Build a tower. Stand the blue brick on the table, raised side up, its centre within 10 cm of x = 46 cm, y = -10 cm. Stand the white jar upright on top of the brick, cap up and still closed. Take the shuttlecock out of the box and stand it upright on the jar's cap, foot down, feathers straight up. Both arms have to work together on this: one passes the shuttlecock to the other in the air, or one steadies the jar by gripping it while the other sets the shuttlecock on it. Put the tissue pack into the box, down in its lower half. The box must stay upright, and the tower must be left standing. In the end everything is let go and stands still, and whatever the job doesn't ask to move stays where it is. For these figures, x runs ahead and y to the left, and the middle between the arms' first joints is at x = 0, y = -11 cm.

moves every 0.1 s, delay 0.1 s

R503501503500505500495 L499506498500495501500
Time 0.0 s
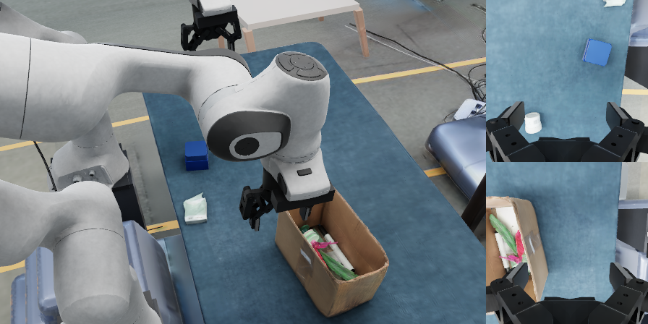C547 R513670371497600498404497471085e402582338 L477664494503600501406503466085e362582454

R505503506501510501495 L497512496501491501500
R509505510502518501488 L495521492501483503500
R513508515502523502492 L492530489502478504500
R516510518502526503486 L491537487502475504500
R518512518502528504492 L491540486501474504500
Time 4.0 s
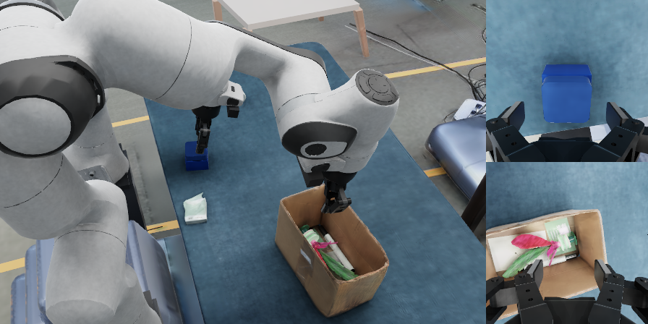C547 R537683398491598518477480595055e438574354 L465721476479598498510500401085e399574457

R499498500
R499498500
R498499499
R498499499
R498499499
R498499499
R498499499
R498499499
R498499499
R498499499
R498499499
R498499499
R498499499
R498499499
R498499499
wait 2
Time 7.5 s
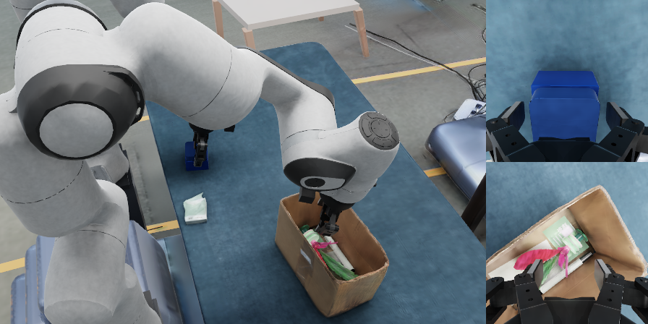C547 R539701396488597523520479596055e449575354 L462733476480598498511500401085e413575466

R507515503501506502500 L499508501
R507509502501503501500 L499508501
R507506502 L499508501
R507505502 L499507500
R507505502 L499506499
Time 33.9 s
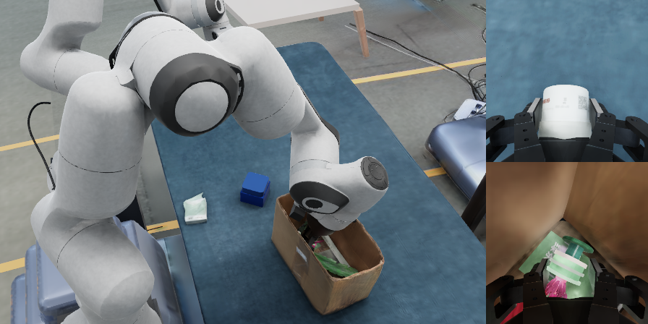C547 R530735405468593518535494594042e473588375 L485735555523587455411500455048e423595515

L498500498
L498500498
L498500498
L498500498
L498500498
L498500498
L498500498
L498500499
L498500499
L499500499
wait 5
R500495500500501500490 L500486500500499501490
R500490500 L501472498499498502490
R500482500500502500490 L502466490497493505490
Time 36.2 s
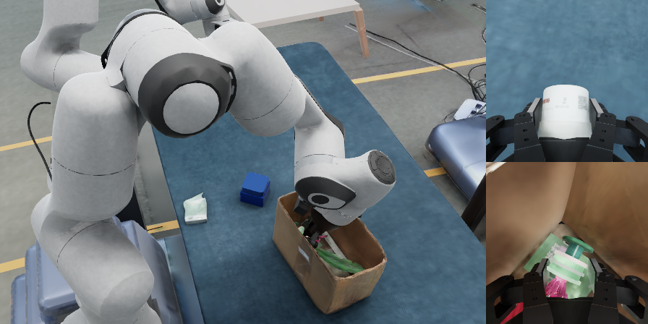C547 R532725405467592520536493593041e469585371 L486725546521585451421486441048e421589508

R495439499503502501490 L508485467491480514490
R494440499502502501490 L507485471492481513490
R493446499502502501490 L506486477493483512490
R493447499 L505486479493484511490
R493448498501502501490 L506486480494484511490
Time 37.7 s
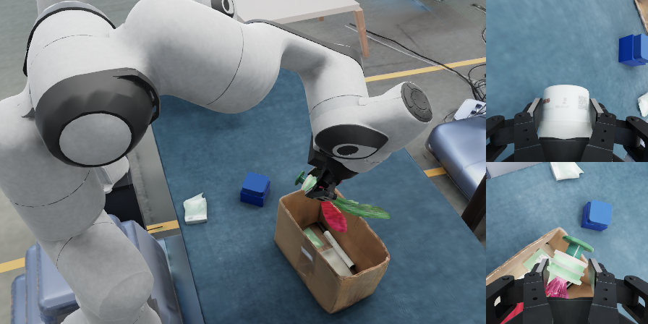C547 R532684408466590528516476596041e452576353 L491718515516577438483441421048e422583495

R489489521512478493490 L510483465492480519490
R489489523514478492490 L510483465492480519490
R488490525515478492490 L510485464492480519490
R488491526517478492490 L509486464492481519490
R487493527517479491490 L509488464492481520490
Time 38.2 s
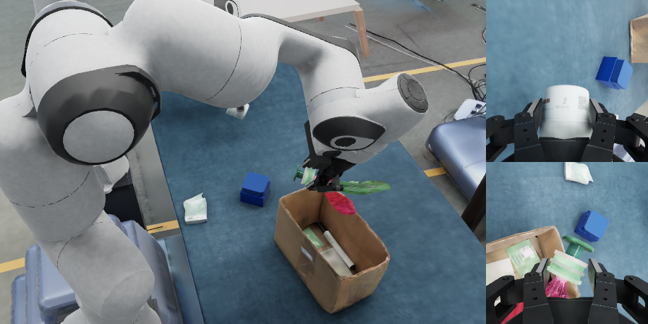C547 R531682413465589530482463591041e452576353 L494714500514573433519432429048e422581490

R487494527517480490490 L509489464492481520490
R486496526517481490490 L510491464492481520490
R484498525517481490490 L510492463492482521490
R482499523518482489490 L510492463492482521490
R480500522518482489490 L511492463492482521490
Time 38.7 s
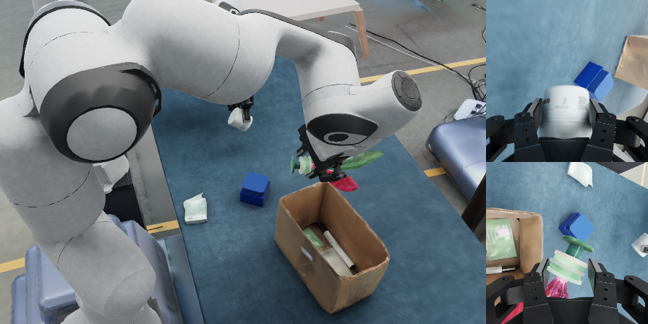C547 R530682420466587536456452576041e452576354 L495714488512569429548433443048e422581487

R478499521518483489490 L511492463492483521490
R477498521518483488490 L511493463493483522490
R476497520519483488490 L511493463493483522490
R475496520519484487490 L512494463493483522490
R474496519519485487490 L512494463493484522490
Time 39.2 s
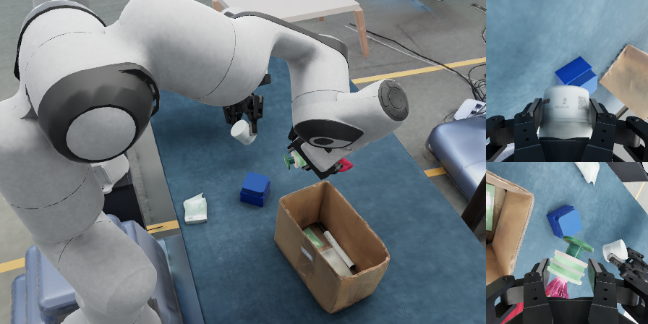C547 R527683426467583544433446551041e451575353 L498713474510565425575445462048e424581485

R474496518519485487490 L512495463493484522490
R473497518519485486490 L512496463493484523490
R474497517519486486490 L512497463492484523490
R474497517519487485490 L513498463492485523490
R474497516519487485490 L513499463492486523490
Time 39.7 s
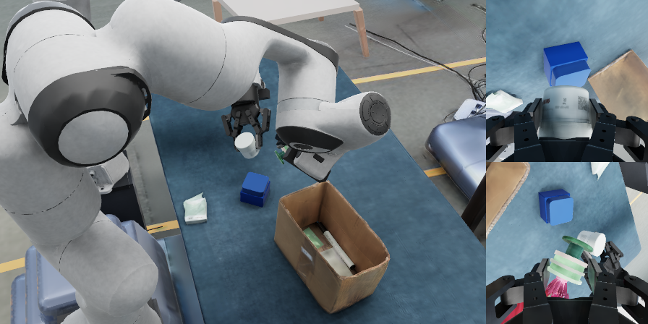C547 R522683433469578555416451523041e448575352 L500712461508561421592466483048e426581482

R478496511514492489490 L512500473494490517490
R479496509513493490490 L512500475495491516490
R481496509512494491490 L513500478495491515490
R482496509512495491490 L513500478495491515490
R483497507510497493490 L513500482496493512490
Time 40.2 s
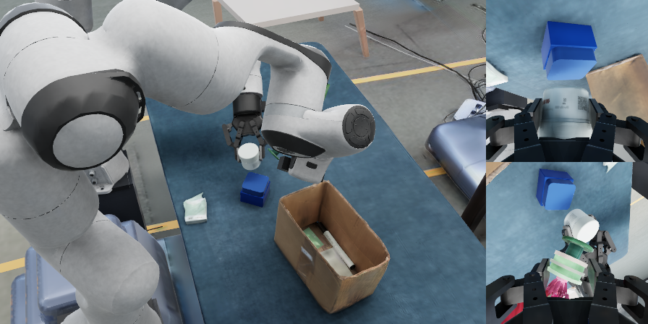C547 R517683437472572563407462502041e447575350 L501712451506557418599487499048e428581481

R483497506510497493490 L513500483496494510490
R483496506510496493490 L513500485497494509490
R483496506510496492490 L514500486497495509490
R483496506510496492490 L513500486497495509490
R484496505508498494490 L513500489498496507490
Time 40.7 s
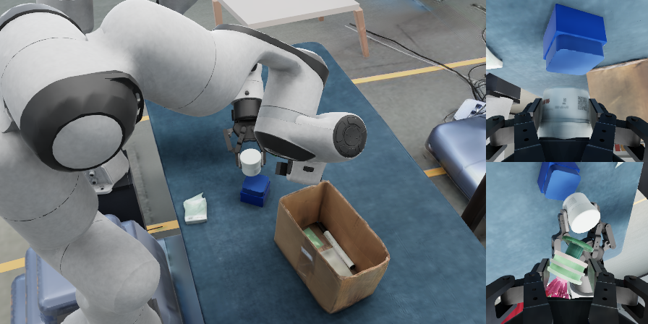C547 R516683439473569567405470492041e446574349 L501712446506555417600496504048e429582480

R483497505508498494490 L513500492498498504490
R483496505509498494490 L513500495499498503490
R484496505509498494490 L513500496
R485497502507500496490 L513499496
R487497500504501498490 L513499496
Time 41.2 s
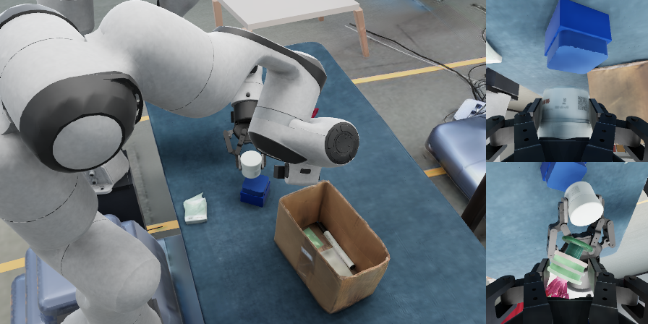C547 R514683442474565571404478484041e446574349 L501712445506554416600499506048e429582480

R488496499503502499490 L513500497
R489496500503502500490 L511500498
R489496500503502500490 L507501499
R489497499 L503501500
R492497499
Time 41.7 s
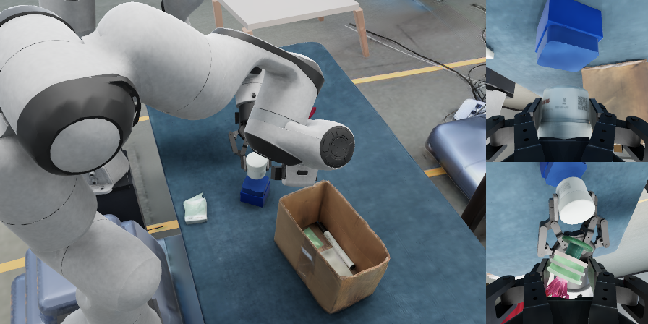C547 R512683442475564573403480484040e445574348 L505712444506554416600501507048e431583481

R496497499
L498499501
R502500501 L498499501
R503502501 L498499501
R502502501 L498499501
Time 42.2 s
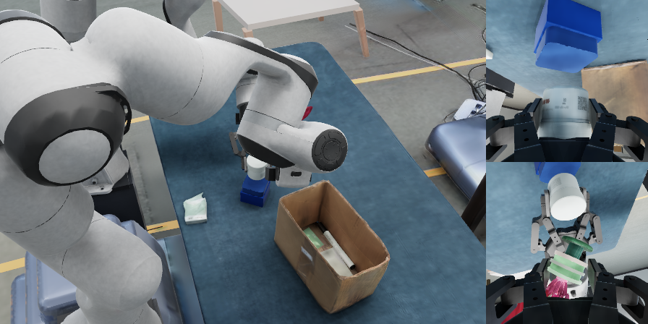C547 R510682441475562574403480485040e443574345 L505713444506554416600501508048e432583481

R502503501 L498499501
R502503501 L498499501
R502503501 L498499501
R502502501 L498499501
R502502501 L498499501
R502502501 L498499501
R502502501 L498499501
R502502501 L498499501
R502501501 L498499501
R502500502 L498499501
R502499502 L498499500
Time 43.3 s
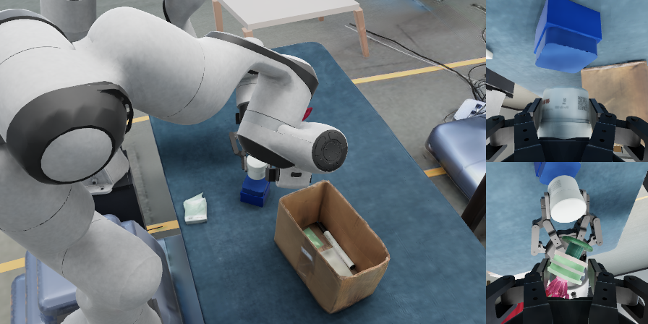C547 R510683441475563574403480485040e444574345 L505713444506554416600501508048e432583481

L498499500
hold
hold
hold
hold
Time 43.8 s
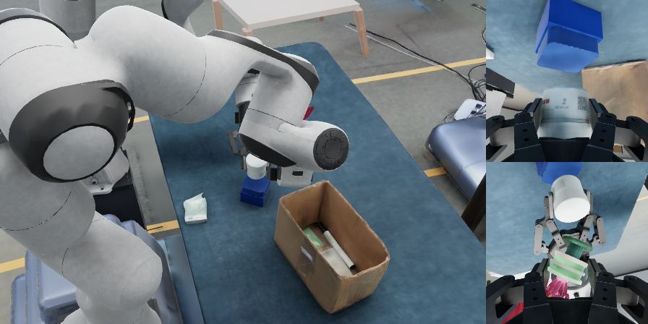C547 R511683442475563574403480485040e444574346 L504712444506554416600501508048e431583481

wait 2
R497503499502501497490 L500506500
R495505499504503494490 L500513500
R490510499506505489490 L500518500
R484514497508506486490 L501522499
R479514495509506484490 L503523499
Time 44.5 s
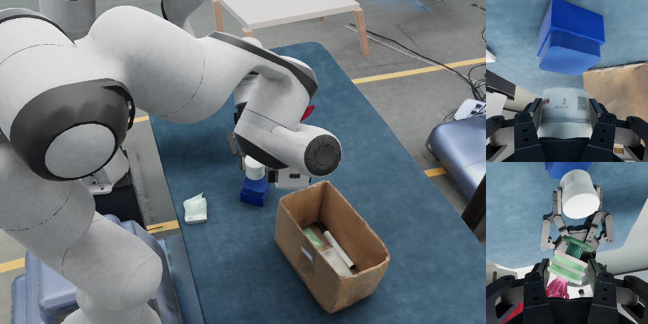C547 R512684443482561578402487487040e444574346 L503714444506555416600501507048e431583481

R476511493509506484490 L504523498
R477507492509506484490 L506520498
R478504493509506484490 L507518498
R480504494510507484490 L509514498
R482505494510507484490 L510512498
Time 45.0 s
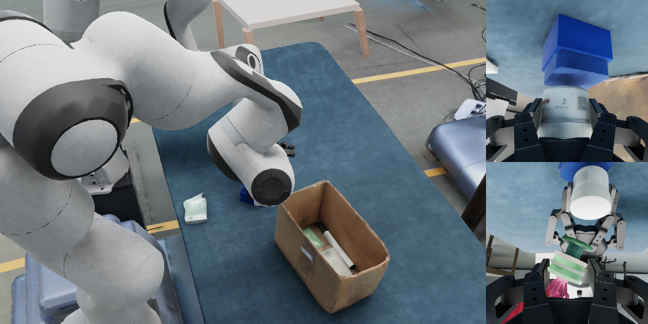C547 R507691444501553585401509496040e443574346 L502719444505555417600501507048e434585483

R485508496509507483490 L511510498
R487510498509507482490 L511509498
R490512501509507482490 L511508498
R494516502508507482490 L511508498
R496520501505505488490 L511508498
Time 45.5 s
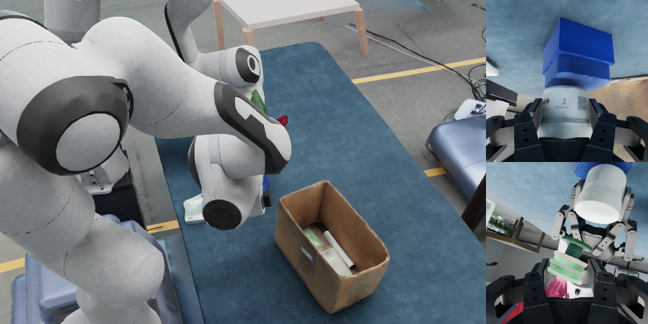C547 R504694444522539589406532509040e443574347 L502720444505555417600501507048e435585483

R497523499503502494490 L510507498
R498517498 L507506498
R499514498 L504504498
R501510497 L502501499
R502506498
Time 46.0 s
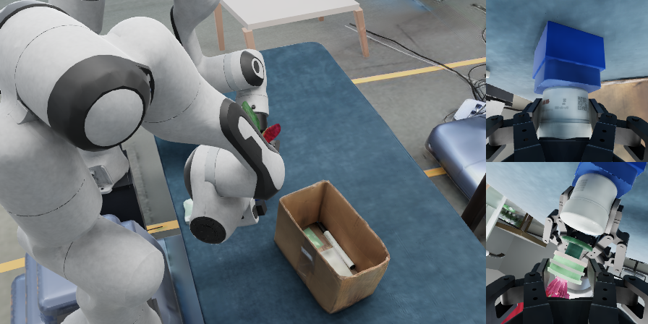C547 R503701445527535590409539512040e447575355 L505722444506553416600501507048e438587485

R502505498
R502506498
R502506498
R503507498
R503506498
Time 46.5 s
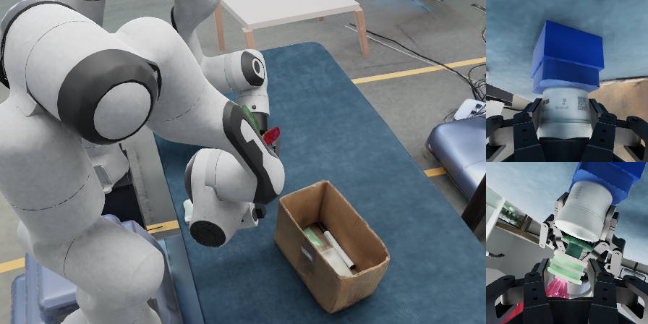C547 R503704445527534590409539512040e448575358 L505722444506553416600501507048e438587485

R503505498
R503504498
R503503499
R503502499
R503501499
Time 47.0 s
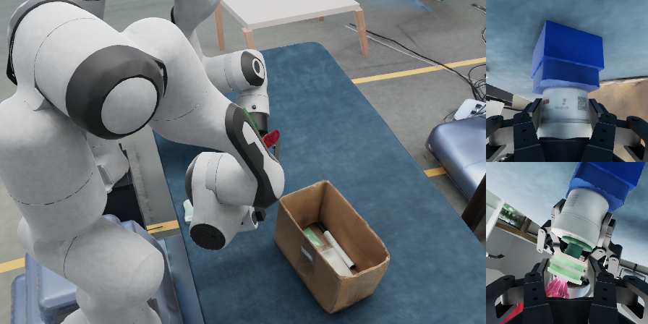C547 R502706444527534590409539512040e450576361 L505722444506553416600501507048e438587485

R503500499
R503500499
R503500499
R503501499
R502500499
hold
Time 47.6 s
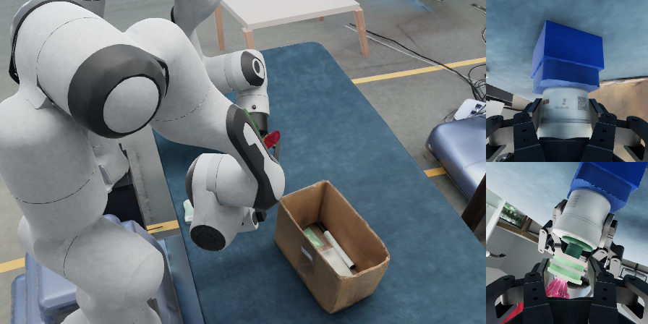C547 R503706444527533590409539513040e450576361 L505722444506553416600501507048e438587485

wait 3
L498500501
R500501499
R500502499
R500502499 L498500501
R500502499
R500502499499500500526
R500502499499500500526
R500502499499500500526
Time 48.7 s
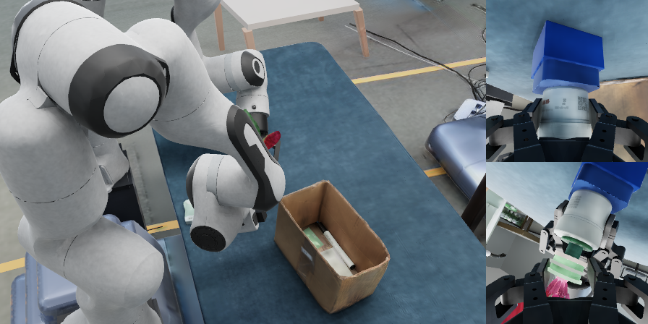C547 R503706444528533590409539513044e450576361 L505722444506553416600501507048e438587485

R500502500500500500518
R499500501500500500506
R499498502
R499497502
R499497502
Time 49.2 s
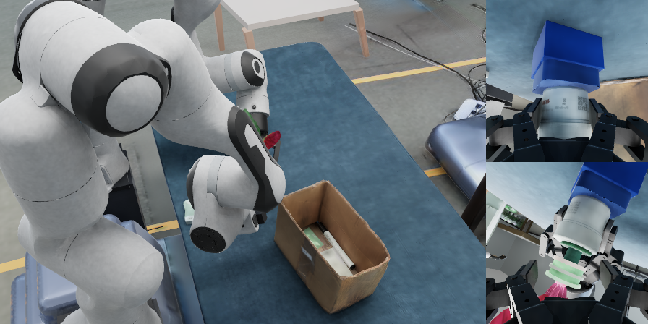C547 R504707444528534590409539513066e451576361 L505722444506553416600501507048e438587485

R499498502
R498498501
R498498501
R498498501
R496495495
R494492489
R490487475 L498500501500500500527
R486481462 L498500501500500500527
R486481464 L498500501500500500527
R481477459498498502500 L498499500500501500521
R476477457495496505500 L500496498499501500509
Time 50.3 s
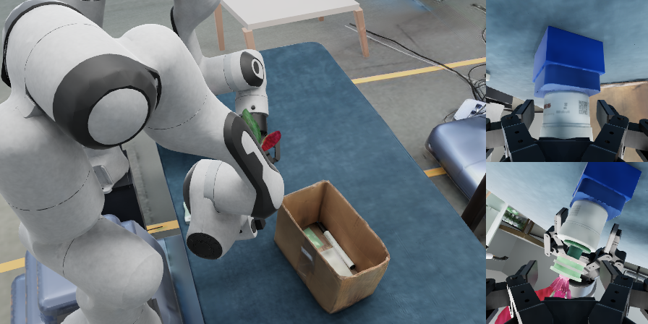C547 R502705436529535589409539514066e447575353 L504723445506554416600501508074e438587485

R477479463495495506500 L501496497
R477480468494495508510 L501495497
R476484472492494510510 L501495498
R474491474488492513514 L501488508
R473494477485491515506 L500481519
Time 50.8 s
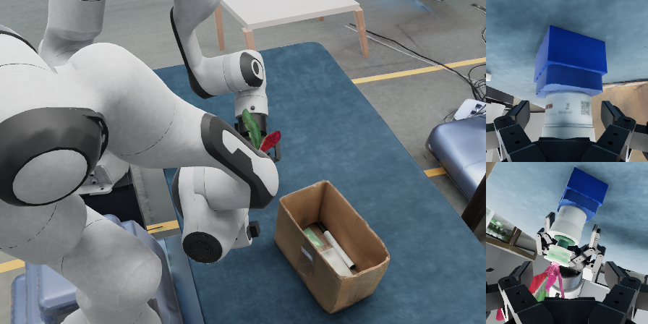C547 R497701427520547586405532504076e438575337 L504722444506554416600501507075e438587485

R473498483484492514508 L499474531499500500505
R473500489485492512500 L497470541500501500505
R474502493486493510500 L496470543
R476505496487493509500 L496469544501500502506
R477507499488494509500 L496470543501500503506
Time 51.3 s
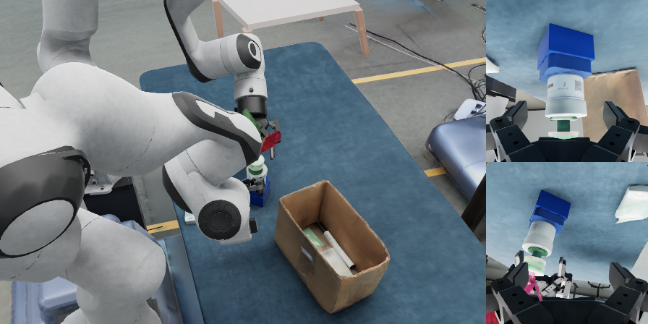C547 R489702422502565576402516489084e435577325 L504714454508553415600498507080e432584484

R478509501487494508500 L496470542501501504505
R484509499489496506500 L496477534501501504500
R481514501485495505500 L497487523501501504500
R478521503480494505500 L497495512501501504500
R474528506475494504500 L497500505500501504500
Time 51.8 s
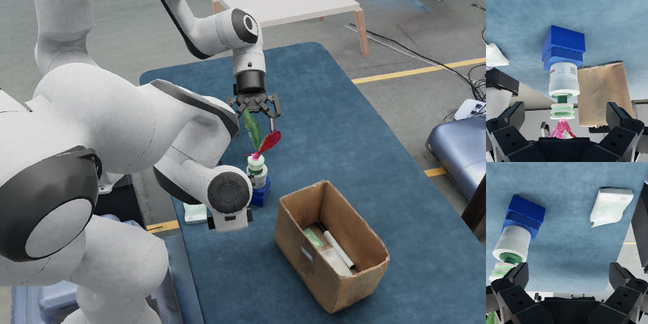C547 R482704424490574566402505480084e437577326 L504704466509553416600497508085e426581484

R472533509471494503500 L497502504500501504500
R473534511470496500500 L497502504500501504500
R477534514470498497500 L497502504500501504500
R481534514471501494500 L498502504500501504500
R485532513473503492500 L500502504
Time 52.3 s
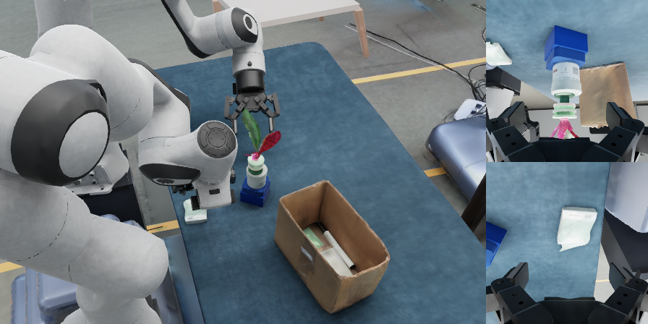C547 R469713428484591538404494473084e436574340 L503704466507553416600499508085e426581484

R494525509481503493500 L501502503
R501523506484505493500 L502502501
R508521504487505494500 L502503500
R510519503488506494500 L501503499
R508517504490505494500 L501502499
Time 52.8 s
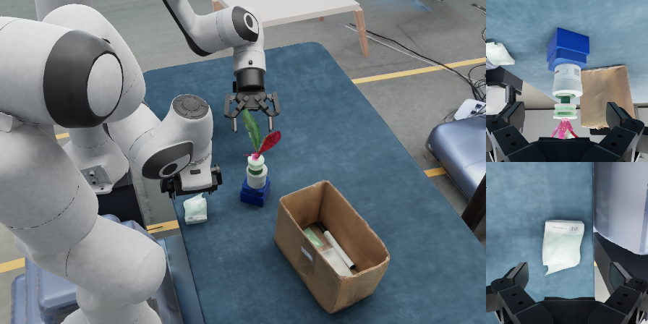C547 R464722429492599514403495477084e436574355 L503704467506553416600501508085e426581485

R507513505493504495500
R507511505494503496500
R507510505495503496500
R508510504495504496500
R507511504495504496500
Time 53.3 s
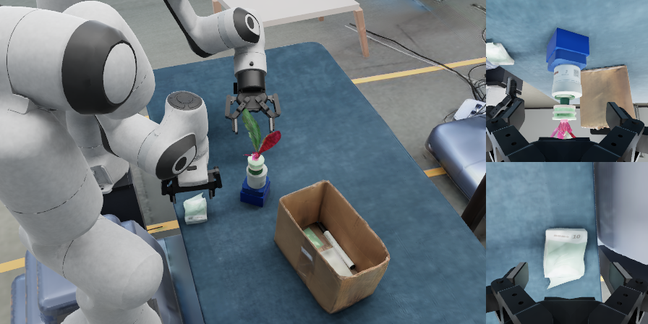C547 R464726429497600505402498481084e439575362 L503705467505553415600501507085e427582486

R506510504495503496500
R505508504496502497500
R505505504498502498500
R505502504
R506501503
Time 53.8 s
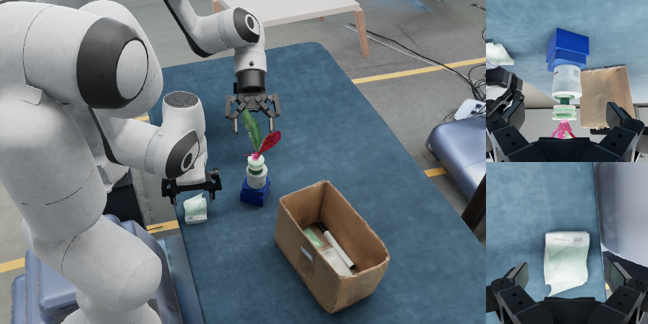C547 R464729430499600500401499484084e441576366 L503705467505553415600501507085e427582486

R506500503
R506500503
R505500503
R503501502
hold
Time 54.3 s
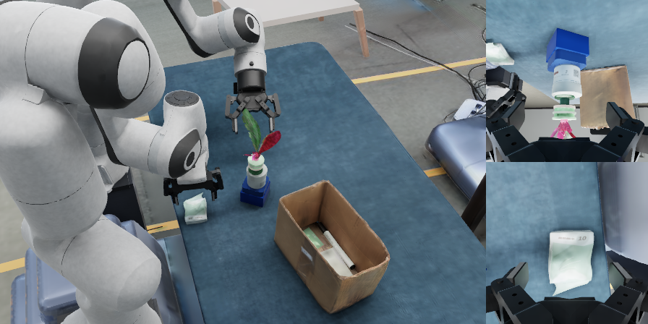C547 R466729430500600500401501485084e442576366 L503705467505553415600501507085e427582486

hold
hold
hold
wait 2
R498499506500495500500
R496499511500492500500
